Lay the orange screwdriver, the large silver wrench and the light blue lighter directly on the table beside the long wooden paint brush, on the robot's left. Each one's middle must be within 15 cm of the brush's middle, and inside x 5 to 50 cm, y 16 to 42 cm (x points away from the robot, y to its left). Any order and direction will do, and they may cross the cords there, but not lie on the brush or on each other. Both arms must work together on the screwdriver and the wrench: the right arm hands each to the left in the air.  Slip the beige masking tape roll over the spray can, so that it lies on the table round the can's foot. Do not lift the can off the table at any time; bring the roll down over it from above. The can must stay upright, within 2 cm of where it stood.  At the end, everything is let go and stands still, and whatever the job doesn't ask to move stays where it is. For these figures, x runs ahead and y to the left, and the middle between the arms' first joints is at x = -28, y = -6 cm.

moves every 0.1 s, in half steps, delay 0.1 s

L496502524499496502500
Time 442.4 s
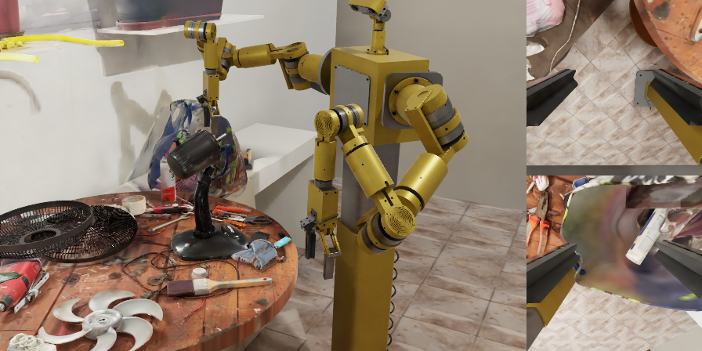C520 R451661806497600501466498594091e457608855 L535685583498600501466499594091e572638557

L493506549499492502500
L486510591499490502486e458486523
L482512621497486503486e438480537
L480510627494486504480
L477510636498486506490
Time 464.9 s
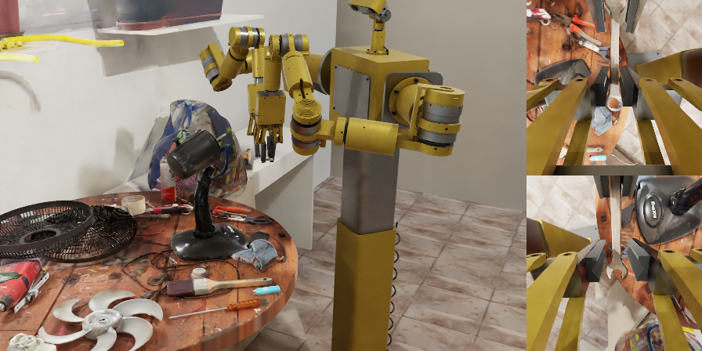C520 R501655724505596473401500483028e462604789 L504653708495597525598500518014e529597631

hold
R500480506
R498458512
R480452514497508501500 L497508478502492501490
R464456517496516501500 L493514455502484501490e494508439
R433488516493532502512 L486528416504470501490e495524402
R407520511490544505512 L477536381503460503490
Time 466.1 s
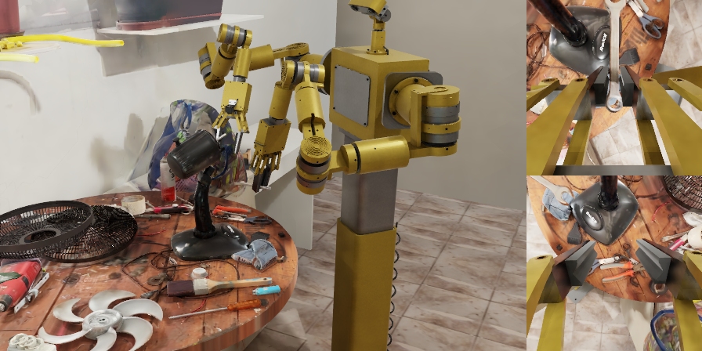C520 R467655729480591463410498543054e455608809 L497665670479595523577502563014e533612595

R379552524488558510510 L471544368504450501490
R383554524489556513514 L466546369503450503490
R386554523490556516509 L463546372503448503490e551552440
R387554523489556519512 L461546373501444503490e548548456
R389556524490558522508 L459546379501444503490
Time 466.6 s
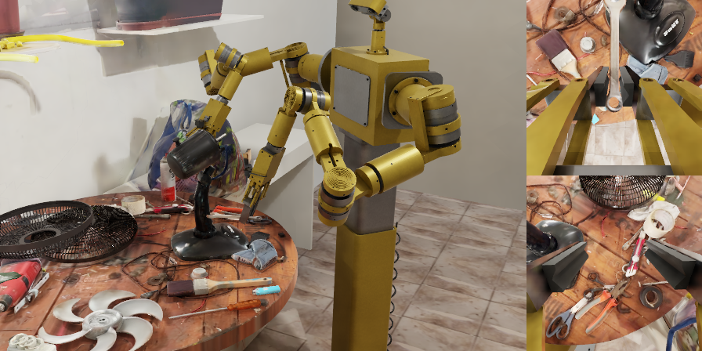C520 R434667735450581471446497584074e455617817 L487675637466593514540501592014e545624576

R394558523493556521511e518538468 L457546378501444504490
R398558518493556521507e522538457 L455546377501442504490
R400562519493548519509 L455550384501444503490
R409572516495538515506 L455554390501448503490
R427572519497522508500 L466562422499464502490
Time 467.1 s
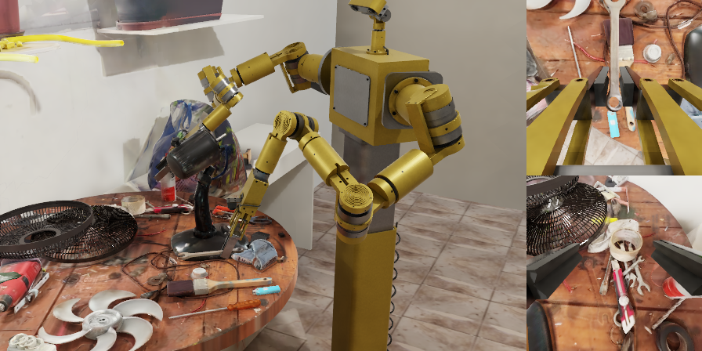C520 R404681740426567495494500600087e460627810 L474686607459591496488500599014e553632570

R448572513499508502500 L477570451500480500490
R464552512 L489560477501490498490
R476538513 L495546490
R489518507 L498524499
R498506506 L503508499
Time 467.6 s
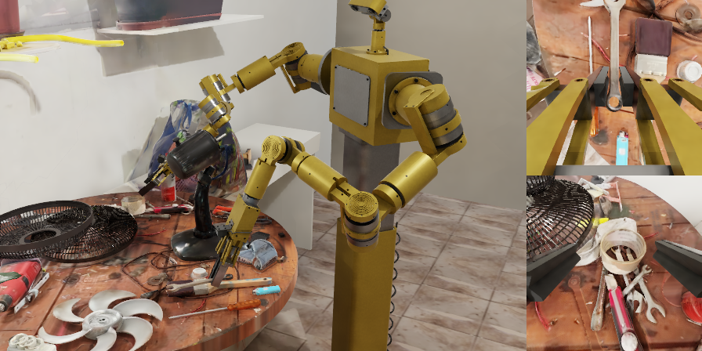C520 R393694742424565500501501600089e463634810 L469699597460591490474499596014e557637569

hold
hold
R494518506502494501500 L498514499
R490534511503488499500 L496530499
R477546517503492499500 L499542497
R465550515502496501500 L503548499
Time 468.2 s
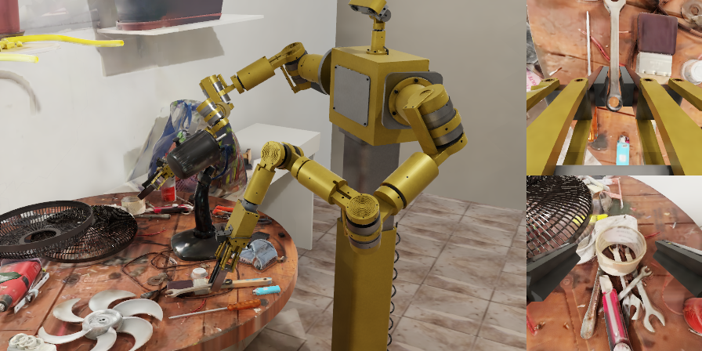C520 R391698743424565496496501600089e463635814 L468703597460591490473499596014e558638569

R467544509 L504540499
R468534506 L504532499
R476522502 L500522500
R484516503 L502520501
R492508499501500498481 L501510498498500499514
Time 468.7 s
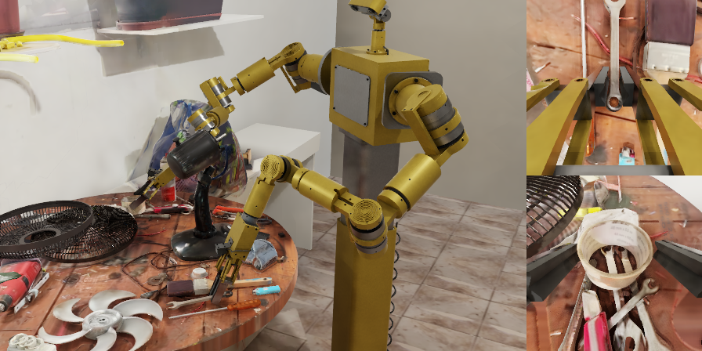C520 R383707745424565496494499600089e463637816 L468711596460591490473499596014e560641570

R497504501501500498481 L503504499498500499510
R499500502500500500486 L499500502500502500508
R500500500500500500486
R500500500500500500486
hold
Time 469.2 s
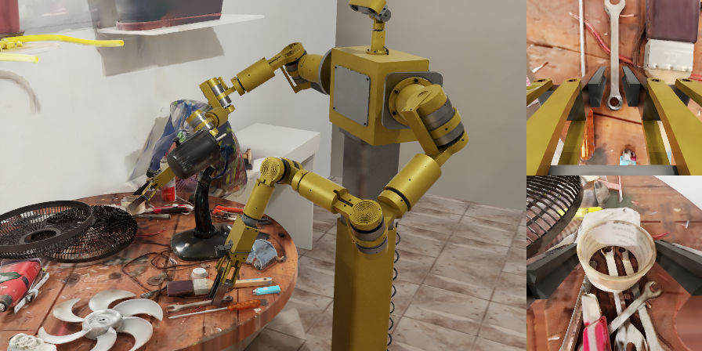C520 R383708745424565496494499600086e463637815 L468712596460591489474500597022e560642570

R500476500 L508484503
R500452500 L514468503
R514414503499514502490 L529442502
R526388511499530504490 L541422498
R547378506498538506490 L551416489
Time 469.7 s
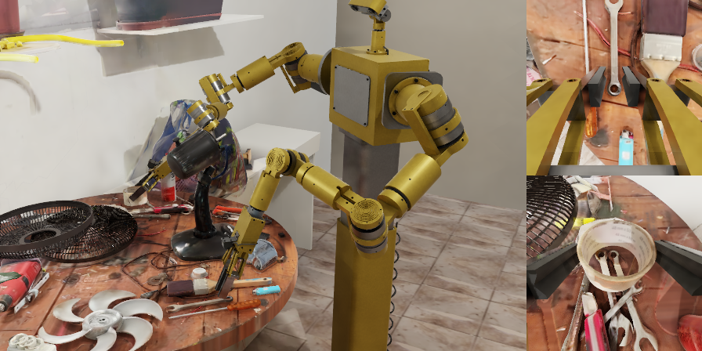C520 R385697748425566504503498600086e462633812 L474705598461592489475501597022e560640568

R561378513498546506490 L560418481
R571382515498538506490 L552432478
R573386522498532506490 L543442481
R570398536499530504490 L530460487
R571408540499530504490 L518474492e503502499
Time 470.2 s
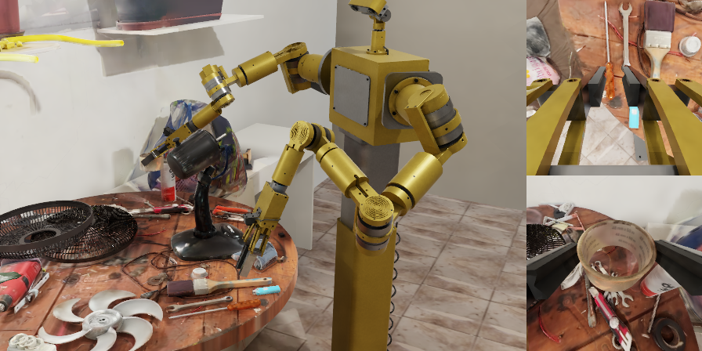C520 R402668757428562531539498592086e464621793 L487688594461592489475501597022e563635562

R568442559497534501490 L508488496e500508506
R565476572498536499490
R527500572498526499490
R494512564498516499490
R477514551500510500490
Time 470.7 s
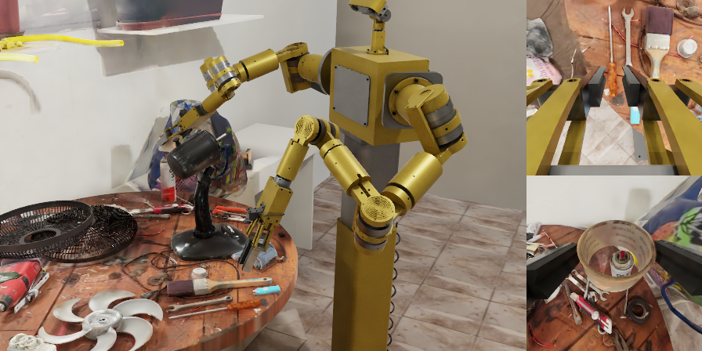C520 R415658773439563548562500578086e464616790 L489685593460591489474500597022e564635562

R475512534e482494532
R486508516e489490519 Le497510508
R493498508 Le497510508
hold
hold
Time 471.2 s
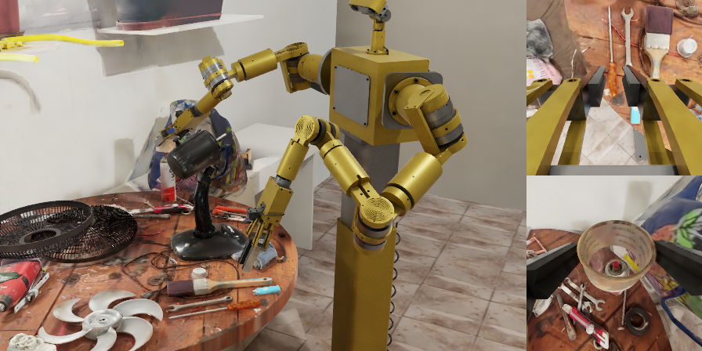C520 R412660778441563550565500576086e462616795 L489685593460591489475500597022e563636562

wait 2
R494518506504500499490
R490536511510500497490
R494554511510500497490
R497562508
R501574504
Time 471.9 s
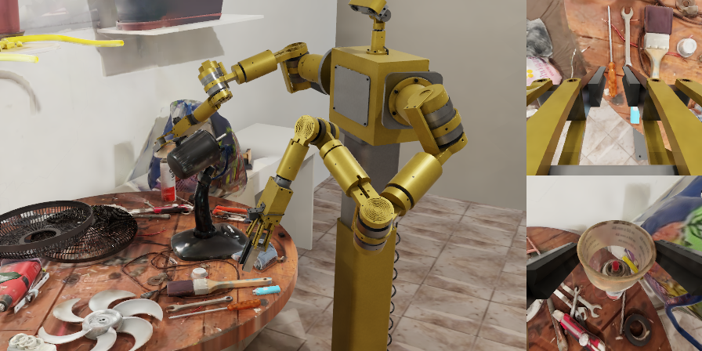C520 R410668780441561553565497576086e463620796 L489685593460591489475500597022e563636563

R501582503
R502596501
R503606499e522544499
R504606499e523542495
R502600501
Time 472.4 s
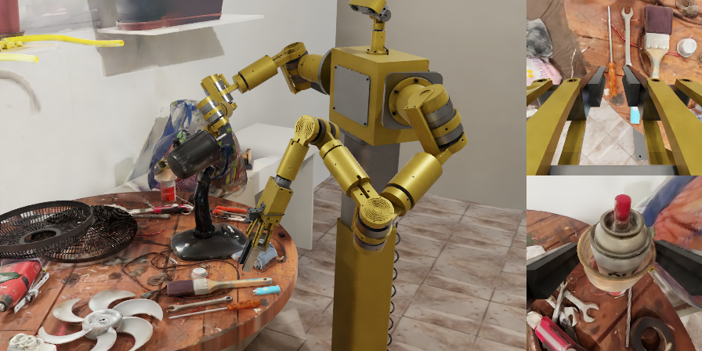C520 R409690780441561553565497576085e467631796 L489685593460591489475500597022e563636563

R500578500
R501558498
R498532495
R494516494
R492510493
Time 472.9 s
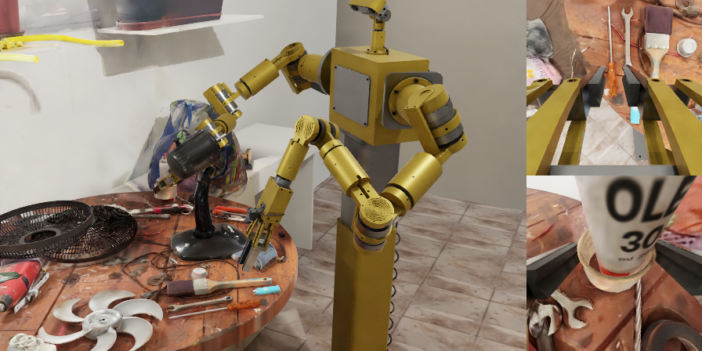C520 R407706780441561553565496576085e471638795 L489685593460591489475500597022e563636563

R494510494
R497514497
R501518498
R502512501
R503504499
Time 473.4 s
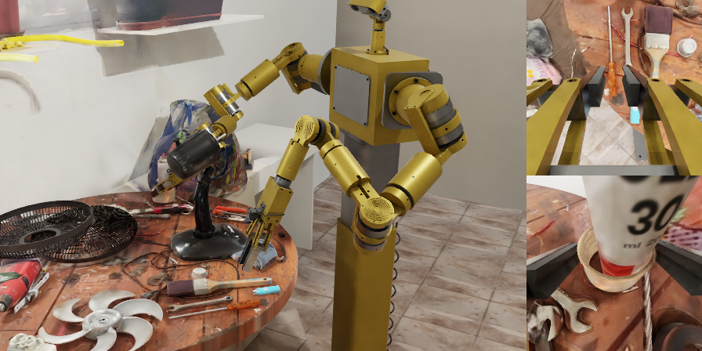C520 R406709779441561553565496576085e472638793 L489685593460591489475500597022e563636563

hold
hold
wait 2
R500500500500500500514
R500500500500500500506
R500500500500500500505
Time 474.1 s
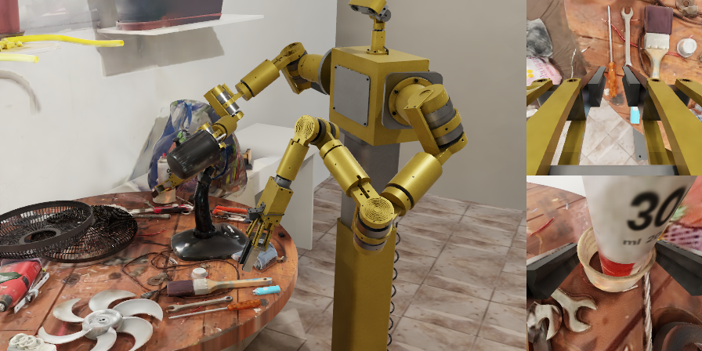C520 R406709778441561553565495576087e472638793 L489685593460591489475500597022e563636563

hold
hold
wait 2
R506484494
R515470488
R525444479
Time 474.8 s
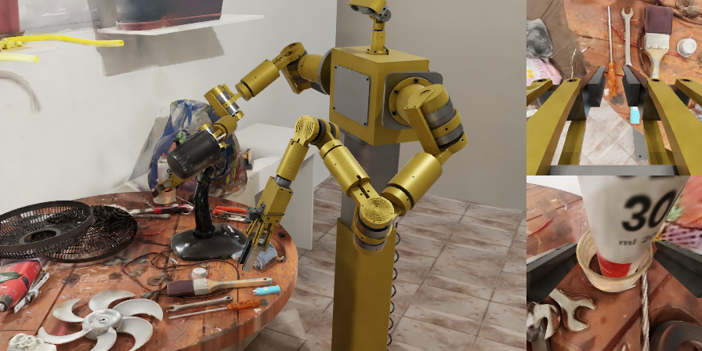C520 R407708778441560554565495576089e472638792 L489685593460591489475500597022e563636563

R531424473
R527426472
R525434477
R518452485
R510468489
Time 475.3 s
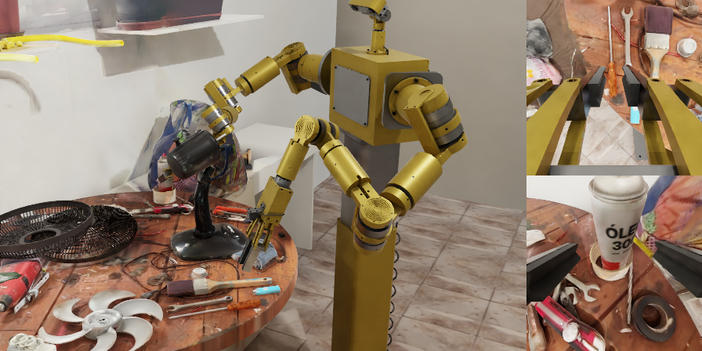C520 R415691773442561554565495576089e471632789 L489685593460591489475500597022e563636563

R504484495
R501494498
hold
hold
hold
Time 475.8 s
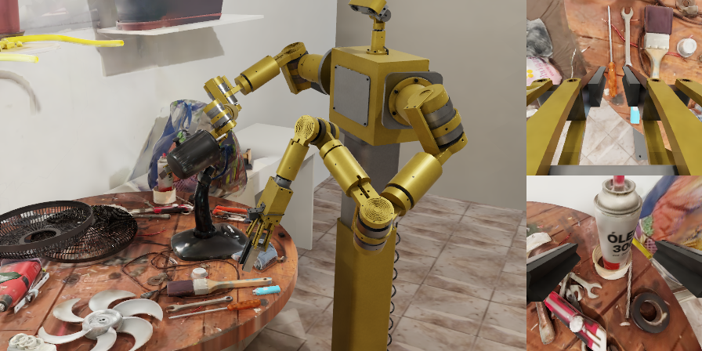C520 R416688772441561553565496576089e471630788 L489685593460591489475500597022e563636563

hold
hold
hold
hold
hold
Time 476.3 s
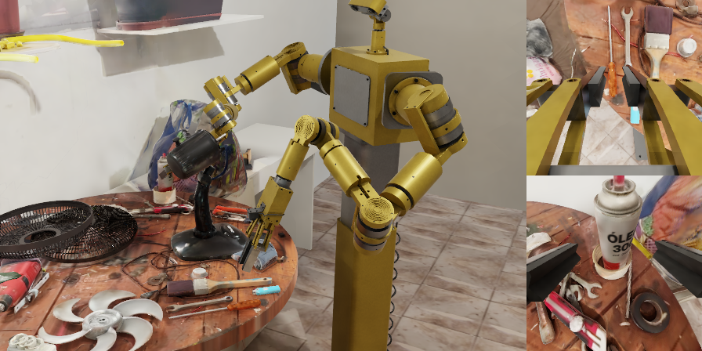C520 R416688772441561553565496576089e471630788 L489685593460591489475500597022e563636563

hold
hold
hold
hold
hold
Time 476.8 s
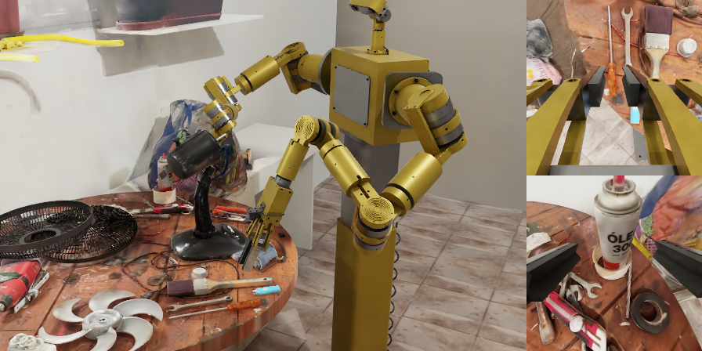C520 R416688772441561553565496576089e471630788 L489685593460591489475500597022e563636563

done
